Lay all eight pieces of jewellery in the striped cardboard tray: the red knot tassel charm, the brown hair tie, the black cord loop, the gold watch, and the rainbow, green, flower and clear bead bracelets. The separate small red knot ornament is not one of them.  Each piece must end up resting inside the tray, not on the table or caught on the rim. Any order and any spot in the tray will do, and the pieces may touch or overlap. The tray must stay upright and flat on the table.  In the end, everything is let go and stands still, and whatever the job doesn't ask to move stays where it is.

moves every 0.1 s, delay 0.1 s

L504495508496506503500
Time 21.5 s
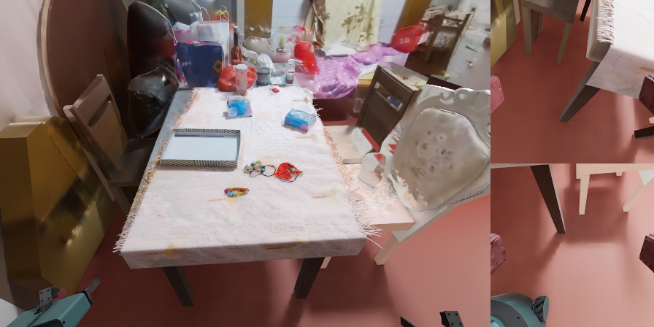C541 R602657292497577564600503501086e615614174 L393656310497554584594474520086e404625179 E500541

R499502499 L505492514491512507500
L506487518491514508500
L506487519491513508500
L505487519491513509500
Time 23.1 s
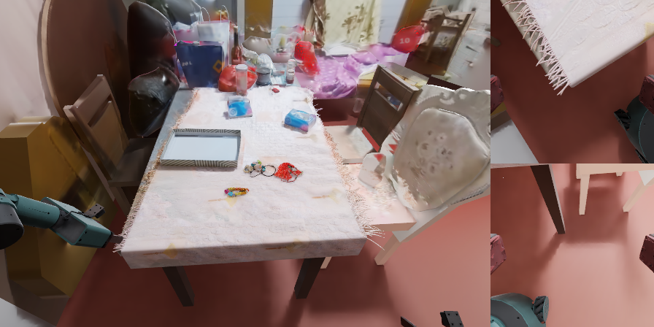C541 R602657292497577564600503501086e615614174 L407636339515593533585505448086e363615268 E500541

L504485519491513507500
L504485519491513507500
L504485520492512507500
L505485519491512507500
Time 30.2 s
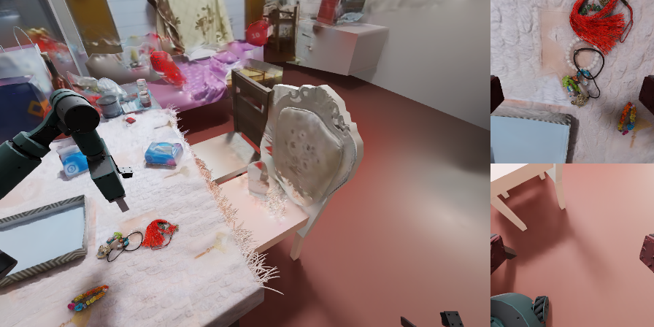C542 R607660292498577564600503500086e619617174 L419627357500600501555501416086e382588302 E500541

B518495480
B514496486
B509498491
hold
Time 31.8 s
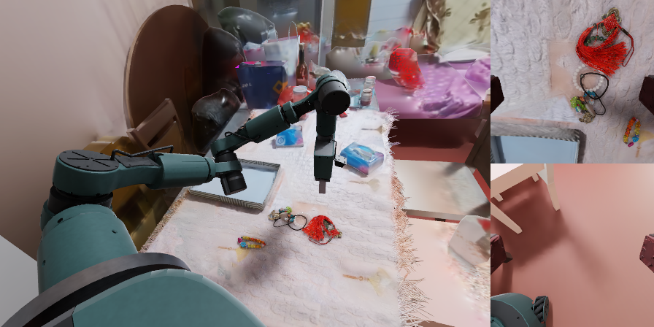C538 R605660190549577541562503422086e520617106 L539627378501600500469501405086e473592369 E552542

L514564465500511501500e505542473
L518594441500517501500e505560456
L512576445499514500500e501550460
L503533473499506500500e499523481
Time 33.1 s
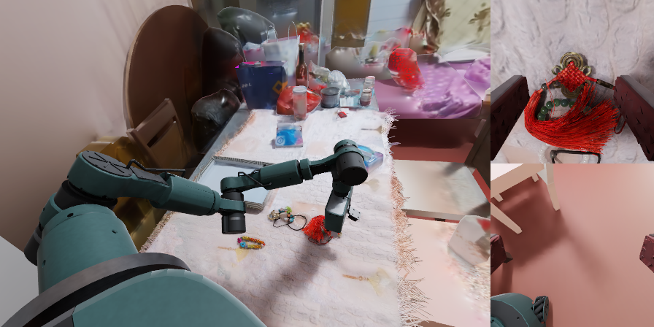C538 R605660190549577541562503422086e520617106 L545659358501600500450500414051e474609356 E552542

L500502500
L500503500
L500503500500501500500
L500503500
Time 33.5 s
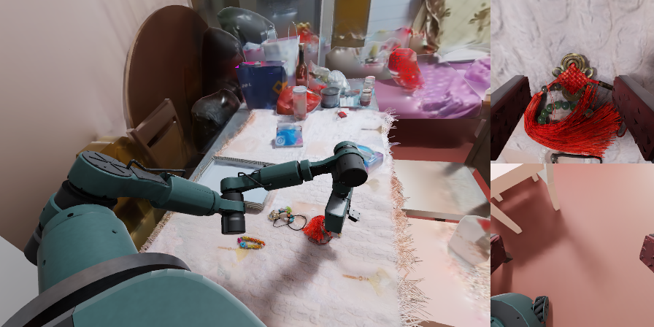C538 R605660190549577541562503422086e520617106 L545660358501600500450501414050e474609356 E552542

L500503500
L500503500
L500503500
L500504500
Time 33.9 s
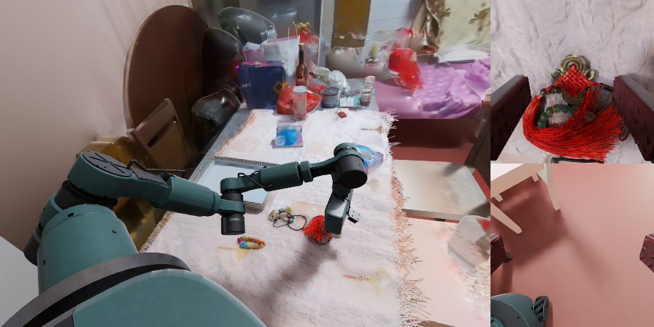C538 R605660190549577541562503422086e520617106 L545661359501600500449501414050e474609356 E552542

L500503500
hold
hold
hold
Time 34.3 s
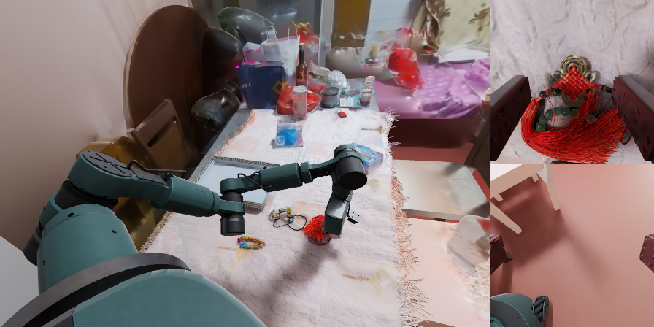C538 R605660190549577541562503422086e520617106 L545662359501600500449500414050e474610356 E552542

hold
L500505499
L500510499
L500511499
L500509500
L500506500500500499482
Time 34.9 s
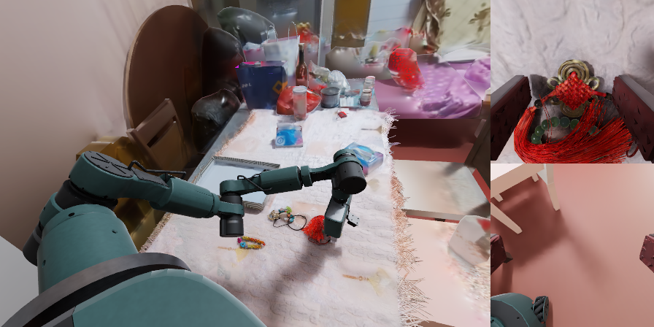C538 R605660190549577541562503422086e520617106 L545666359501600500449501414050e473610356 E552542

L500504500500500499482
L500503500500500500460
L500501500500500500464
L499501500500500500472
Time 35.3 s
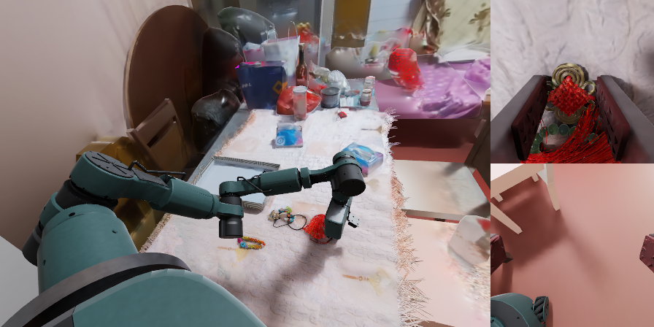C538 R605660190549577542562503422086e520617106 L546667359503600501449502414025e473611355 E552542

L499501499500500501475
L499501499500500501475
L499501500500500500475
L499494500
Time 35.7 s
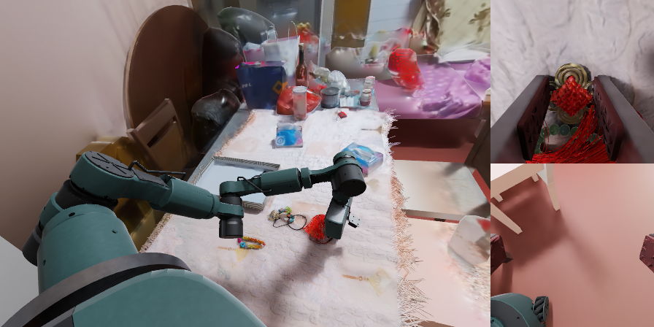C538 R605660190549577542562503422086e520617106 L546667359503600501449502414025e473611356 E552542

L499486499
L499470501
L498457502
L488454512500492500490
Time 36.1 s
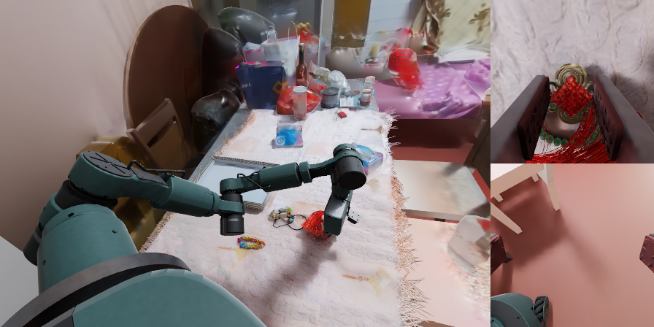C538 R605660190549577542562503422086e520617106 L545656358501600501448501414025e473608358 E552542

L477458520500484500490
L470463526500481500490
L466466530500481500490
L464469532500481500490
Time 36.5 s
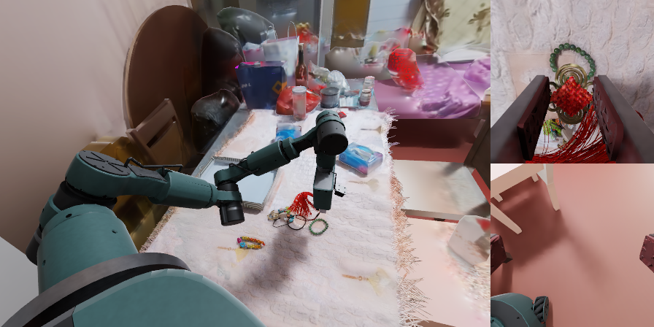C538 R605660190549577542562503422086e520617106 L533639369501600501473501404025e469605363 E552542

L463469532500481500490
L479482518500490500490
L495497504
hold
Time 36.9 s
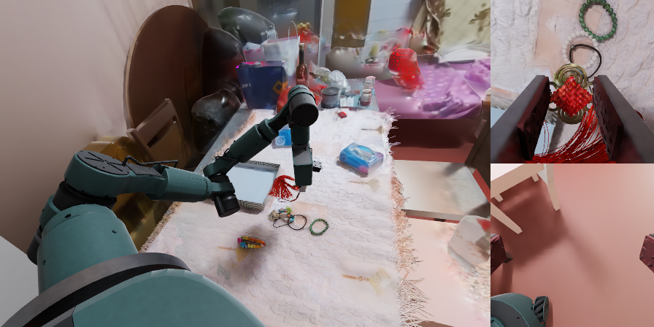C538 R605660190549577542562503422086e520617106 L523631377501600501490501401025e465604367 E552542

hold
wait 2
L496506508499495500490e496501502
L483521531496481501490e481504507
L461540560494464503490e464506512
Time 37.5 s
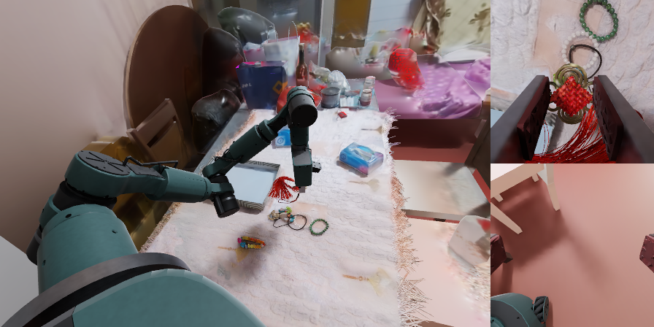C538 R605660189549577541562503422086e520617106 L521635382501600498501498400025e459604368 E552542

L436552584495452504490e449506515
L409556597497444504490e439502515
L387551599500441503490e435497512
L378538588503444503490e440493509
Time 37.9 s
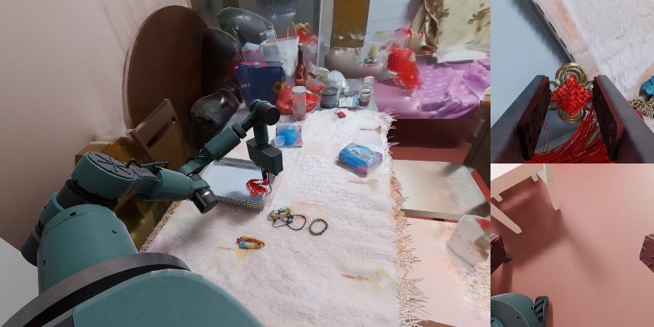C538 R605660190549577541562503422086e520617107 L485657422501600493573494432025e438605373 E552542

L377525573505450503490e447489506
L398513553506462502490e459489504
L436505529504478501490e476492502
L475501510501492501490e491497501
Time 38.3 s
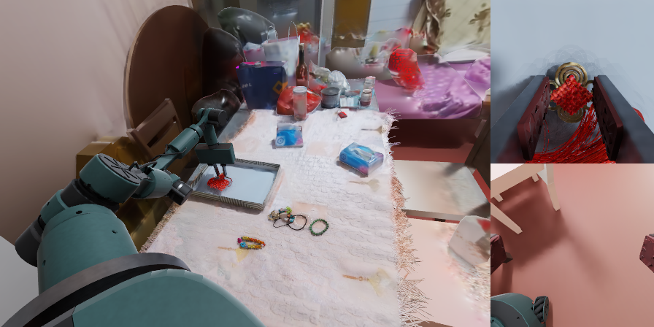C538 R605660190549577542562503422086e520617107 L442664445500600500598500483025e421602375 E552542

L496501502
hold
hold
hold
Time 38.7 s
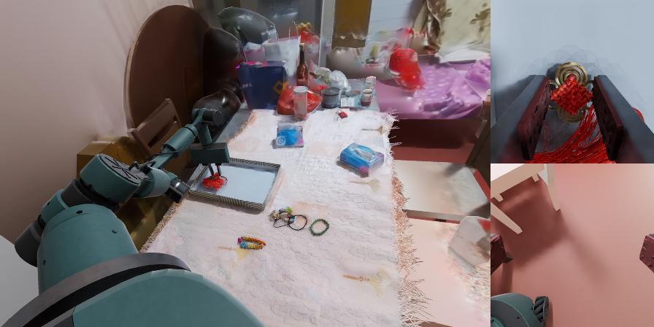C538 R605660190549577541562503422086e520617106 L442665445500600500599500484025e420601376 E552542

hold
L502504500
L502507500501499499490
L502505499501499499514
L500503499500500500513
L500494500500500500508
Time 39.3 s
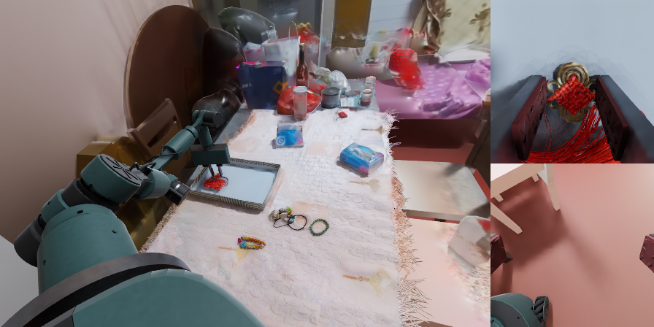C538 R605660190549577541562503422086e520617106 L442666446501600501599500485038e419602375 E552542

L501486500
L501470499
L502457498
L513456490500501500474
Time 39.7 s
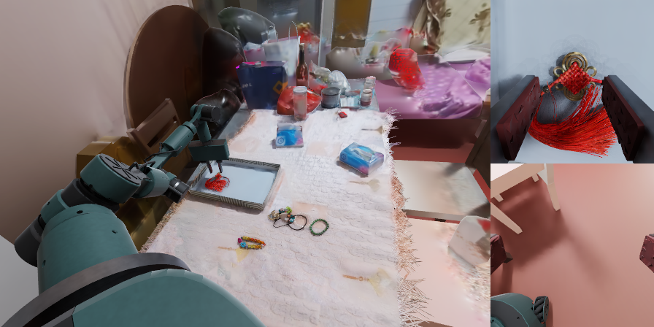C538 R605660190549577541562503422086e520617106 L443658444501600500599499484037e419601376 E552542

L523456481500502500474
L530462474500501500488
L533467471
L537469469
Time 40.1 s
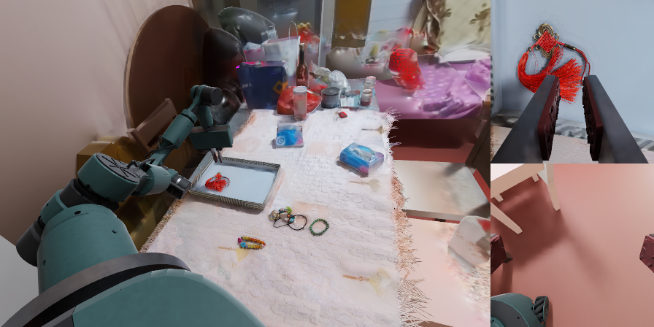C538 R605660190549577541562503422086e520617106 L455638434501600501599499484012e423599377 E552542

L537469469
L521483483
L506495496
hold
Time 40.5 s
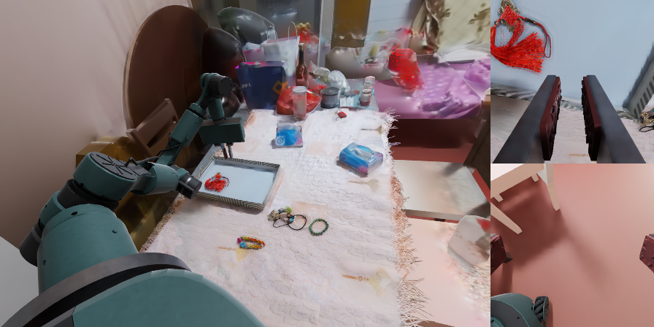C538 R605660190549577541562503422086e520617107 L464630426501600501599499483012e429601377 E552542

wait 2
L508507495499500501500e505504498
L529524482498499503500e517514492
L556543463498499505500e532526482
L578554443499501504500e544533472
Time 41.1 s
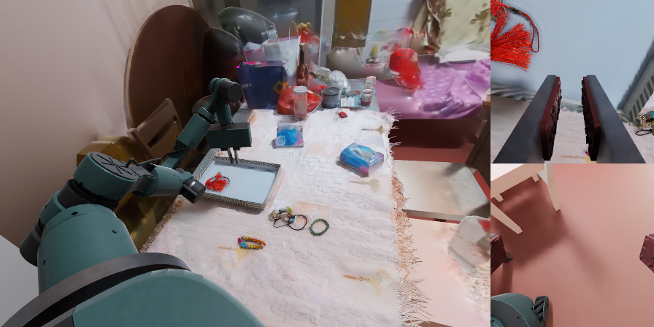C538 R605660190549577542562503422086e520617106 L476639419496600499599503485012e437606372 E552542

L590553425e550535463
L593543414500502499500e552531458
L586530414501502497500e548524458
L568517425501502495500e537516463
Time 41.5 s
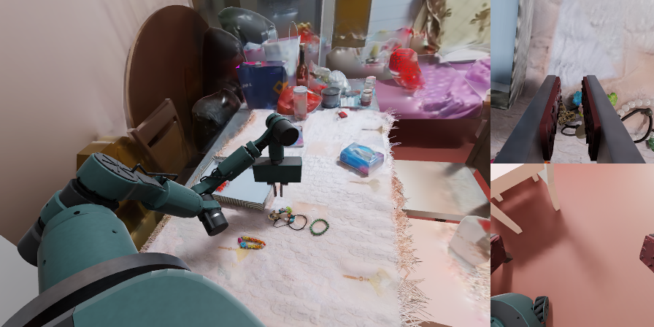C538 R605660190549577541562503422086e520617106 L514657385497600500599503484012e455617359 E552542

L541507452500502496500e522509476
L515502481e509503491
L503500497
hold
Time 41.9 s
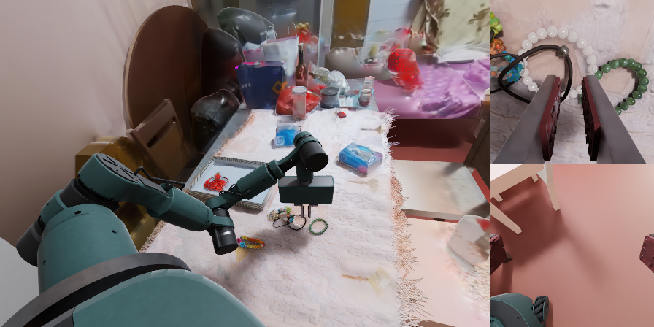C538 R605660190549577541562503422086e520617106 L525659373501600499598499482012e462621351 E552542

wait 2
L499506501500498500500
L498511502501496500500
L498514501
L499514501
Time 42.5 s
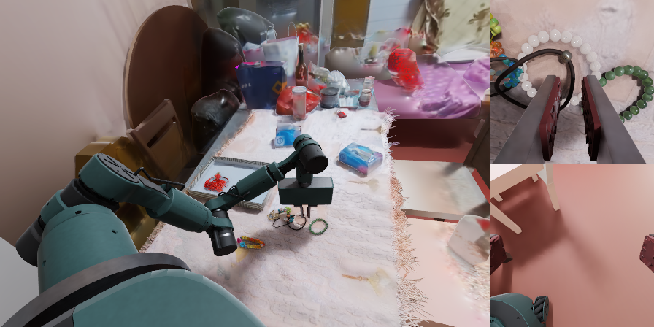C538 R605660190549577541562503422086e520617106 L525662374501600500599499486012e461621350 E552542

L499512500
L499509500
L500507500
L500505500
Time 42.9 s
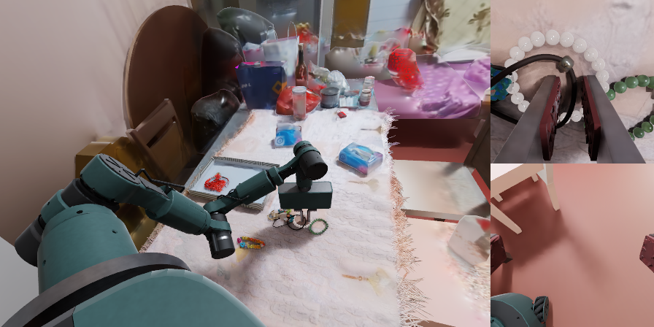C538 R605660190549577541562503422086e520617106 L525666374501600500599499486012e460623350 E552542

L499502500500500500488
L499501500500500500488
hold
hold
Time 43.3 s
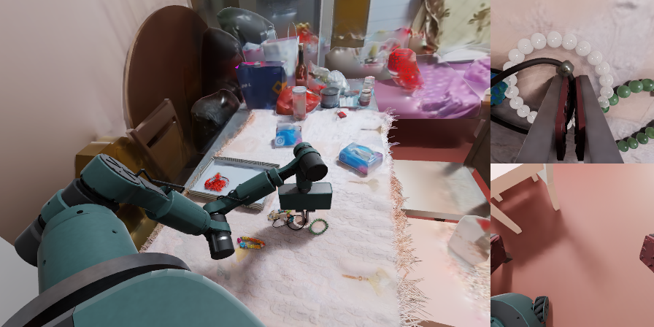C538 R605660190549577541562503422086e520617106 L524667374501600500599499486002e460623350 E552542

hold
L500493500
L500485500
L500470502
L499457503
